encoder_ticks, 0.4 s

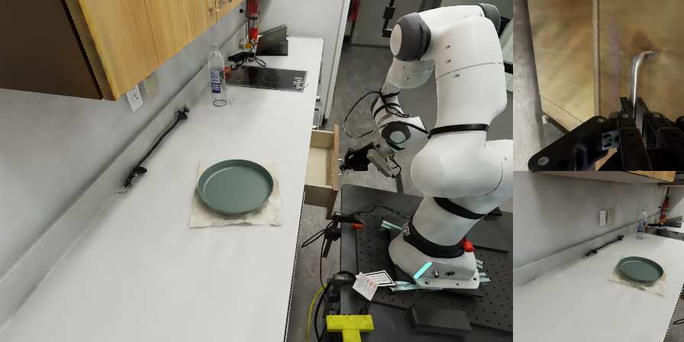R joints -70 41 -12 -126 89 130 -71, 180 -462 77, 68 0 -73, 73 1 68, 9. Camera 341 520 870, 17 -73 -66, -97 -23 0
1253,2518,1908,613,3059,3529,1235,9

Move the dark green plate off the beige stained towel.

1252,2517,1905,613,3048,3537,1244,33
